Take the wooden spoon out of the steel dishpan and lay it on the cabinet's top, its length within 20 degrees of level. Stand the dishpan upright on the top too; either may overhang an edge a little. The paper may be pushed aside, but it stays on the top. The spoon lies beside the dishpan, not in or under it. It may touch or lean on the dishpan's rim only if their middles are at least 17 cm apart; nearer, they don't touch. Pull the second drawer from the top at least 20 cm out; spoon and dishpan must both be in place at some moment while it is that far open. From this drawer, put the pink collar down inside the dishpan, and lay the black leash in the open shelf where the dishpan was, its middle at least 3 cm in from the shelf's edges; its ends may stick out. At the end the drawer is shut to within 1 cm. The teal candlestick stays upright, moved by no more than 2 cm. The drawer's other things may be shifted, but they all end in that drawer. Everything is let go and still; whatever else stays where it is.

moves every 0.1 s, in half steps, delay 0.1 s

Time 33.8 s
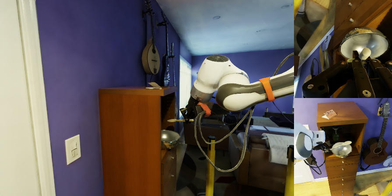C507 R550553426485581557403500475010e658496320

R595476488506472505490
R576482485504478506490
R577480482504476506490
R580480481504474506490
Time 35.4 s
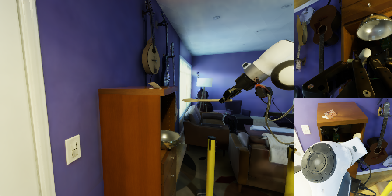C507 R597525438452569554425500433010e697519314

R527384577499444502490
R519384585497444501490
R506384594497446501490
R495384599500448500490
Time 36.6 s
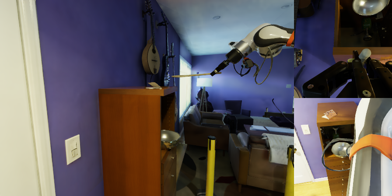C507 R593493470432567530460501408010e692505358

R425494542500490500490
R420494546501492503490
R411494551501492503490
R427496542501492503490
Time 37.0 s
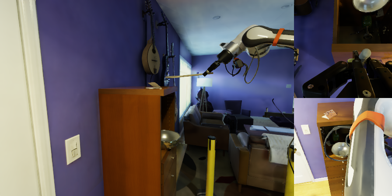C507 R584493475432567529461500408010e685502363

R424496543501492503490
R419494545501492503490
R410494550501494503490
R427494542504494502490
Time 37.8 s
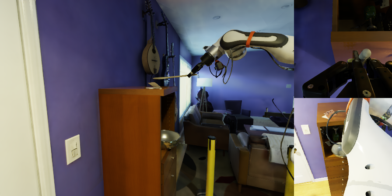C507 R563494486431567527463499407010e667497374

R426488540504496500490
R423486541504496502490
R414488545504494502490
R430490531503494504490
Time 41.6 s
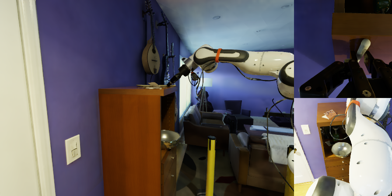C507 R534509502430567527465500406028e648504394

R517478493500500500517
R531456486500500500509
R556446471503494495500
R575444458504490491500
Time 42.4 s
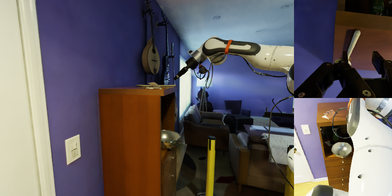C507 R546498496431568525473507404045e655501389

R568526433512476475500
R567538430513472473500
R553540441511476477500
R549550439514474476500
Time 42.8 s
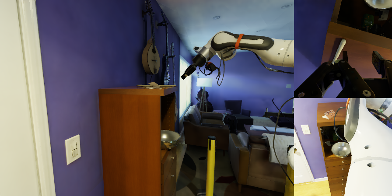C507 R557498486435573521489518402045e662499381

R545562433515470474500
R535556446510476478500
R528566442510474478500
R520576439513472477500
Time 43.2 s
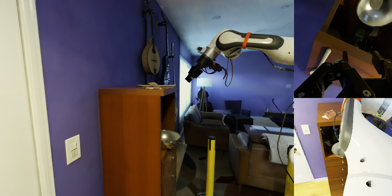C507 R562503478441578520503527404045e668498376

R515572445509476480500
R507582444509474480500
R502588445510474478500
R499588451509476480500
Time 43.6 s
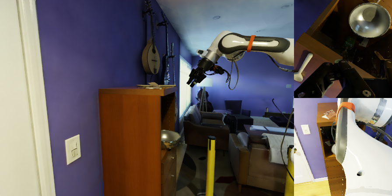C507 R563511471446582519519533408045e673499374

R495592449512474479500
R495596449514474480500
R496588454513476482500
R495592451513476482500
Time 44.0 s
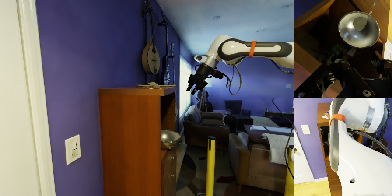C507 R561522464453587518535537414045e676500373

R495594451514474480500
R495588455513476482500
R496592454513476482500
R496596452513476482500
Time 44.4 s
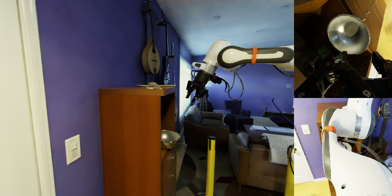C507 R559532457459589519550539423045e678500371

R499590455512478484500
R496596458512478484500
R494600462512478484500
R491606463512478484500
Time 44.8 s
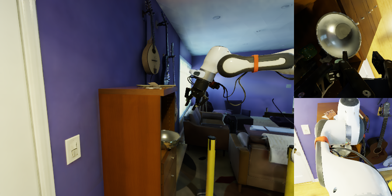C507 R557543451465591521563540433045e679500371

R486612473510482485500
R482614482508486488500
R478616494506490487500
R488592503504494491500
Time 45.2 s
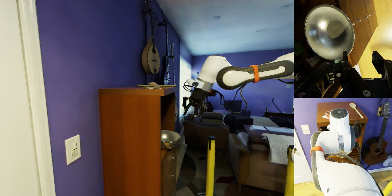C507 R553555446467592523571540442045e678500370

R482590514502498492500
R479586521
R477586525
R480582524
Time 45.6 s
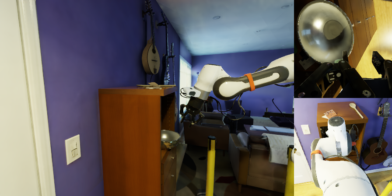C507 R550565447469592524574539445045e673498371

R487566518
R490556515
R492550512496504498500
R493548510494504499500
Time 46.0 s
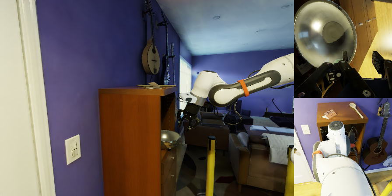C507 R547572449470592525574539446045e668497372

R496546509494504499500
R496544509494504499500
R496544509494504499500
R497542507494504499500
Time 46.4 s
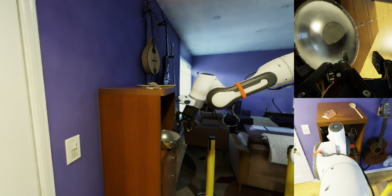C507 R545575451470592525574539446045e665496372

R498542508494504499500
R502536505494506499500
R505530504494506499500
R505526503494506499500
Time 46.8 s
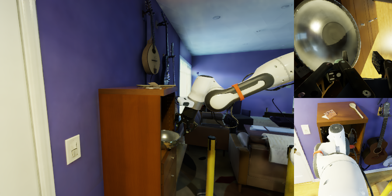C507 R544577451470592525575539446045e663496373

R505524503494506499500
R505524503493506501500
R505524503493506501500
R505520503496504500500
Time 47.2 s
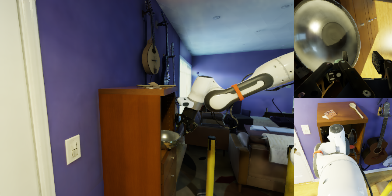C507 R544578451470592524574539444045e662495373

R504514502
R502508501
hold
hold
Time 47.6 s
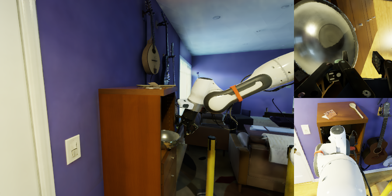C507 R545580452470593523573538443045e661495373

hold
hold
R494514504
R488532507
R482544509
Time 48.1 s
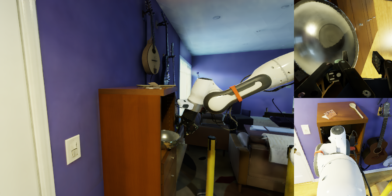C507 R544582452470592523573538443045e660495373

R481548511
R484542510
R489528510
R491522509
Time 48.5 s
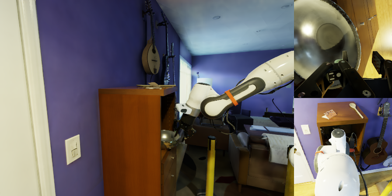C507 R542588453470593523573538443045e654494373

R494518508
R494516508
R492516507
R492518507
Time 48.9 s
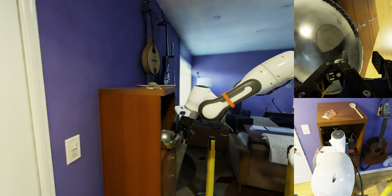C507 R541590454470593523573538443045e651494373

R492518507
R495512506
R496506505
hold
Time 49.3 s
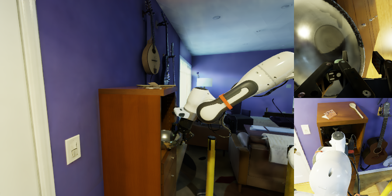C507 R540593454470593523573538443045e648494373

hold
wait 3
R499496502
hold
hold
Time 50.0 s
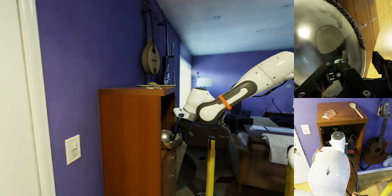C507 R540593455470592523573538443045e647494373

hold
R501500498498500499460
R501500498498500499460
R501500498498500499460
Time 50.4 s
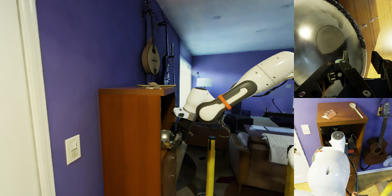C507 R539593455470592524573538443038e647494373

R503502499498500499467
R503502499499500497476
R503502499499500497485
R503500499500500500492
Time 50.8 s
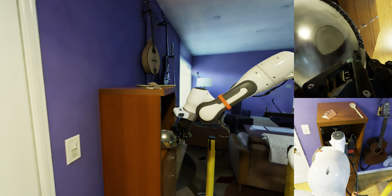C507 R539593455470593523573538443009e647494372

R503500499500500500492
R503502499500500500492
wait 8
R511476496
R521452492
R544426483
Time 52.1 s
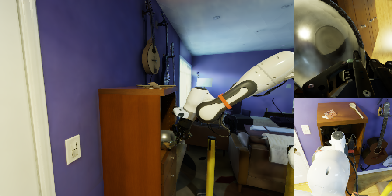C507 R541592454472593523574536444009e650494372

R556402476
R568400468500504509492
R574410462498504513492
R577422455498504513492
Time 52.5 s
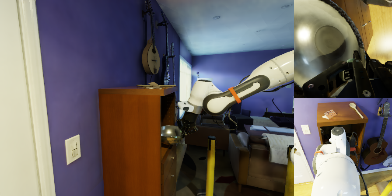C507 R551581452474594524575535444009e662495370

R555446460499502511492
R566442454500504509492
R582434448500504509492
R596414442501506507492
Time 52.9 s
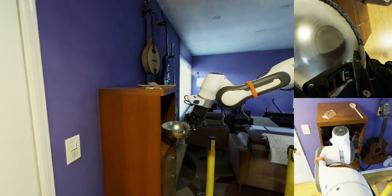C507 R562573447473593523574535443009e679500366

R604396441502506510492
R594378443504506511492
R583368447504506511492
R560358453504506511492
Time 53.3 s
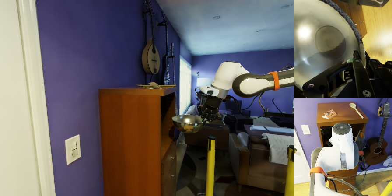C507 R577558440473593524573537442009e693506358

R542350463502506510492
R518342471501506507492
R501338480499506506492
R487338485500506504492
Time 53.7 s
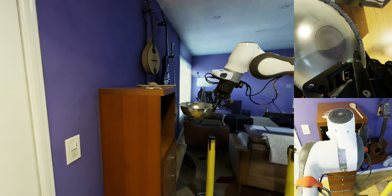C507 R584537435470591527571540442009e700511354

R477336489498506504492
R471334491499506502492
R466332493
R455334501499506502492
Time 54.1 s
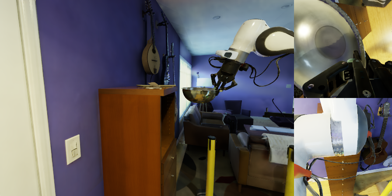C507 R585514432469591528568542440009e695507354

R445334509
R416354533
R391374552
R378414566
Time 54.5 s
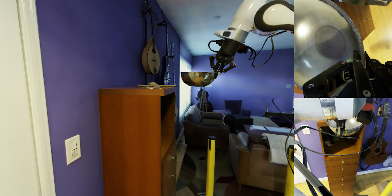C507 R579494434468590529567543439009e682499357

R377446572
R382466570
R411474551
R416476551
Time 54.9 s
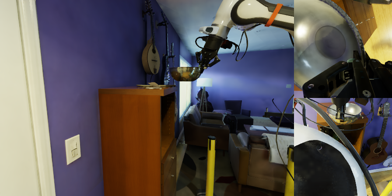C507 R566490442470591527567541438009e666493360

R413478552
R405480559505500504492
R418480552505502504492
R414482554507502503492
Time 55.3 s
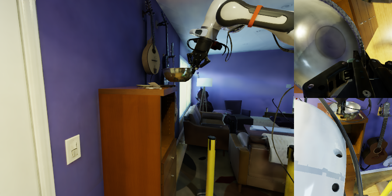C507 R557491448470592526568539438009e653492362

R406482557507502503492
R402482562509500504492
R416482555510502503492
R424492552510502498492
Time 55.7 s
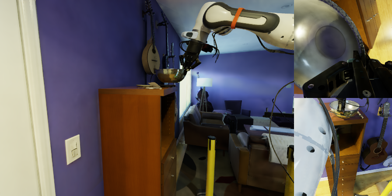C507 R546492455469592524567539437009e638492364

R434500546508502497492
R444506542506502496492
R453508538506502496492
R464502529506502496492
